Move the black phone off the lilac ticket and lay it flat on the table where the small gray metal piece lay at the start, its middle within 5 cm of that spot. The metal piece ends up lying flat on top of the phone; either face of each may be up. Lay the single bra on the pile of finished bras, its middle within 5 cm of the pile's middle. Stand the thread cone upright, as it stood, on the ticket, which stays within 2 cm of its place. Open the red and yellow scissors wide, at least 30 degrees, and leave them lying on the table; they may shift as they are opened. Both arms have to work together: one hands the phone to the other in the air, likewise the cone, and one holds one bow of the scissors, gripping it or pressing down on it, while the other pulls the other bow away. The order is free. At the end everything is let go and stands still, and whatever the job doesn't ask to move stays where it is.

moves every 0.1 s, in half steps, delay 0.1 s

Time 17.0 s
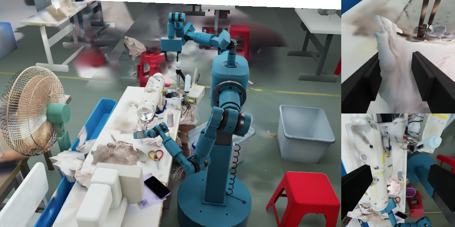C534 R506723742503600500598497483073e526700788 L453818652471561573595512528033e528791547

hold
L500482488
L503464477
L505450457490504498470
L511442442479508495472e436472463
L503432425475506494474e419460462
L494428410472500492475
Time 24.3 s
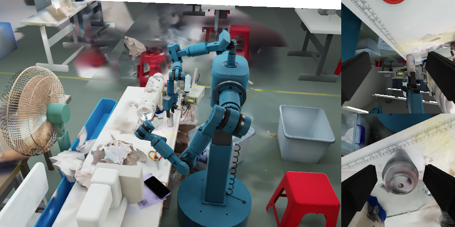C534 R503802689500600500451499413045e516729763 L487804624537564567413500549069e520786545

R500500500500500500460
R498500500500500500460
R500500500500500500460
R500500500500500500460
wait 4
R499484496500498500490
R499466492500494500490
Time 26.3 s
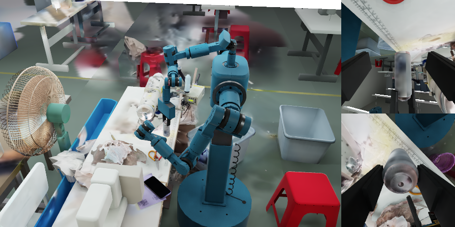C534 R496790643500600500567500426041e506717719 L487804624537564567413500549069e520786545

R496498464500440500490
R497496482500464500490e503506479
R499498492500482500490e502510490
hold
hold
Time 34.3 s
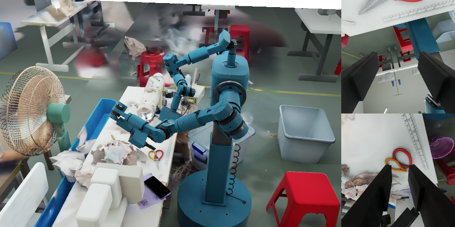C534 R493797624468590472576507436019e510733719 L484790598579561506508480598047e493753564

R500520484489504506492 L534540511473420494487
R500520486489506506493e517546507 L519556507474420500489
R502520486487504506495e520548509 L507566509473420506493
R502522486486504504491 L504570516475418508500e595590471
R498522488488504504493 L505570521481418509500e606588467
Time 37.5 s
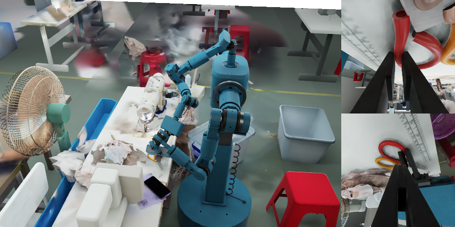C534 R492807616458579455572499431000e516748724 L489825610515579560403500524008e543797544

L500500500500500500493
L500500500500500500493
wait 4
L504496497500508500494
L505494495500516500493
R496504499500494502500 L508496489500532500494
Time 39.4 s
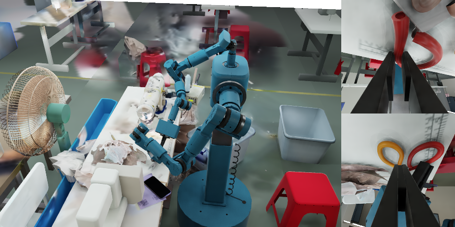C534 R486814614466575444589508456000e513743730 L494825595559579518471501596007e509780538

R490512498501486506500 L493502481500536502494
R492510499501490504500 L496502488500522502494
R494506501500494502500 L497502496500508500494
R496504501
Re505510503
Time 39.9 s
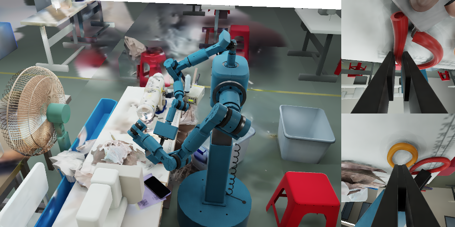C534 R484816614468574441592511463000e513742731 L493825593561579507488500599007e503775540

Re505510503
hold
hold
hold
R497510492
R494520485
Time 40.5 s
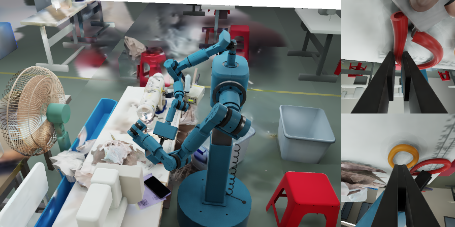C534 R484817614467575442592511463000e513743730 L493825593561579507488500599007e503775540

R491524483
R493524481
R493522483
R494518487e512522488
R497510490e511520494
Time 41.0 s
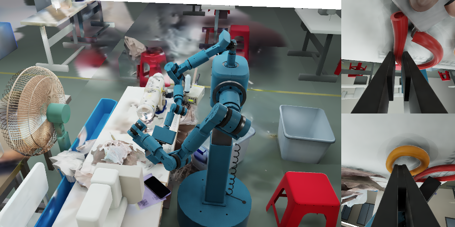C534 R482823610468574442592512464000e515747726 L493825593561579507488500599007e503775540

R499506494
R500504498
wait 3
R508500497500498500500
R513500494
R519500491
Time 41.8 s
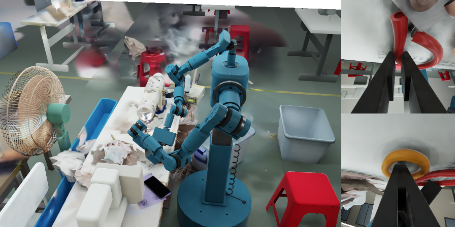C534 R483824608468574441593511464000e517750725 L493825593561579507488500599007e503775540

R523500488
R519500491e512522498
R513500492e512520500
R498500498
R483500509
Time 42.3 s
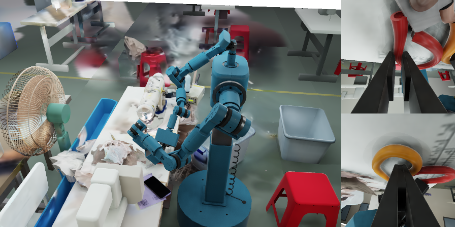C534 R487824606469575441593511464000e518752724 L493825593561579507488500599007e503775540

R474500512
R468500513
R467500509
R466500505e500498500
R468500501e502502498
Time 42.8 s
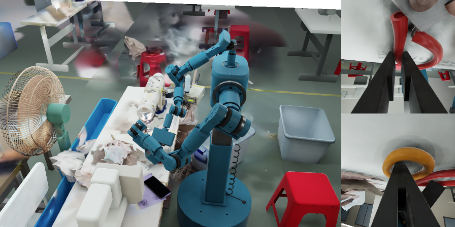C534 R477824609468574441593511464000e517750725 L493825593561579507488500599007e503775540

R469498497
R477498497
R500500500
R500500500
R488504498
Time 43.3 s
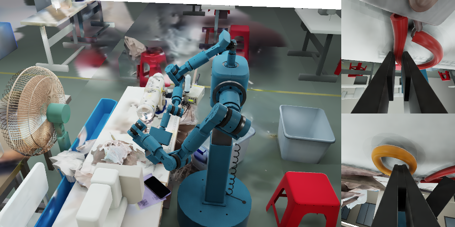C534 R475824609468574441593511464000e516749724 L493825593561579507488500599007e503775540

R496498499
hold
hold
R503490508 L500498500500500500520
R506480515 L500496500500500500520
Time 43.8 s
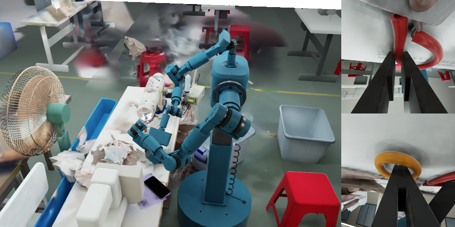C534 R476823609469574441593511464000e516748726 L493825592561579507489500599020e504776539

R512470523502500500514 L504480499502500500512
R516464528504502497505 L510466500504502499500
R528454534510504497500 L539462502522506501500
R533446542516506496500e487470518 L565458502536510500500
R537438543516506496512e486462512 L590474494550506498509
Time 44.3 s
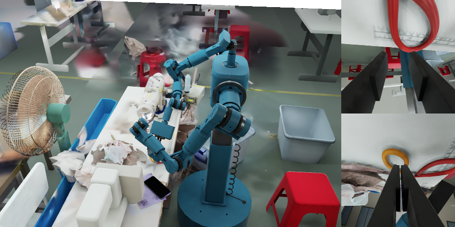C534 R483811619469581450592511462005e512739731 L504815593562576520494479598029e516782531

R538436547517508493512 L610488491562500496509
R536434547519508491514 L608510475560486495508
R532434548521508489509 L596528465557474491505
R530432550522508484515 L577538448552464494506
R526432551520506483512e486436498 L559542436546454497505
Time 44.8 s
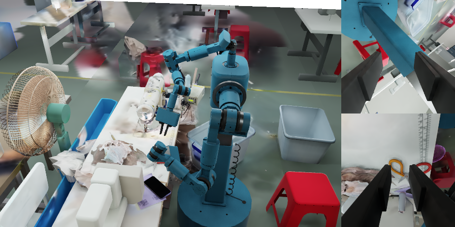C534 R491796632476591468590509456030e508725732 L526818587556552565478433571042e550795514

R524432551519506481515e490440500 L537540424539448502505
R526434551521506479511 L513534415532444509500
R524434549519506481500 L490528406527442516500e639478497
R525438547518506483500 L477522400523442519500e611478513
R519458533512504488500 L458510395520442525500
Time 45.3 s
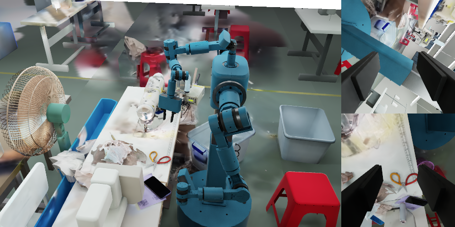C534 R500778647494599488588500453045e505709731 L525826561500527596464410525047e592792505

R511472521507502493500 L449502394517444530500
R503486510 L444498397513450532500
R498496500 L436492399511452535500
L435488405509456533500
L436486411507460531500
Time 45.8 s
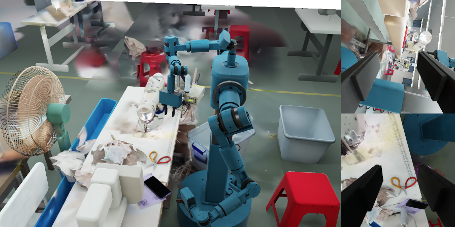C534 R501776649496599490588499452045e505704731 L509824534451507587489401502047e600791509

L452488437504472524500
L470494460502482516500
L485496480501492508500e483506509
L497498496
hold
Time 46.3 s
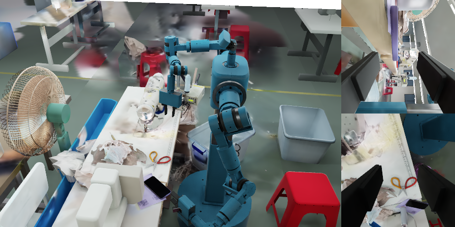C534 R501776649496599490588499452045e505704731 L503823526441501580499400500047e596793512

hold
hold
L488502516
L479504532502500500500
L476504538
L476504538
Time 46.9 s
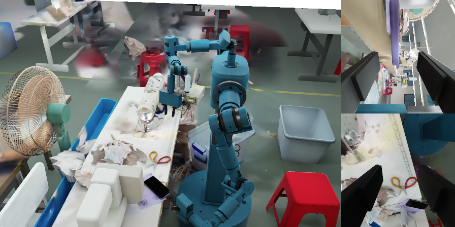C534 R501776649496599490588499452045e505704731 L499824531441500581499400500047e595794515

L482500527
L488500516
L495500507502500500460
L500500502502500500460
L500500500500500500466
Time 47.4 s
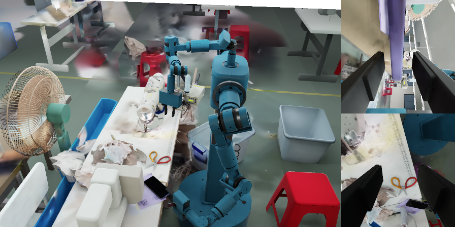C534 R501776649496599490588499452045e505704731 L496824535441500581499400499014e593795518

L500500500500500500482
L500500500500500500492
L500500500500500502492
L500500500500500502492
hold
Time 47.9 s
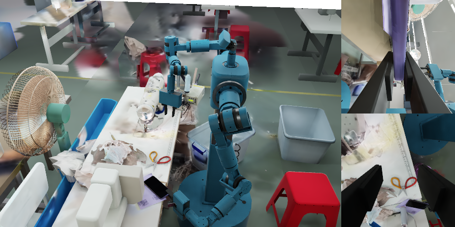C534 R501776649496599490588499452045e505704731 L496825535441500581499400499009e594795518

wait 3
L500482500
L500466502
L509454519497510509492
L520446535496518515492
L526446561494526527492
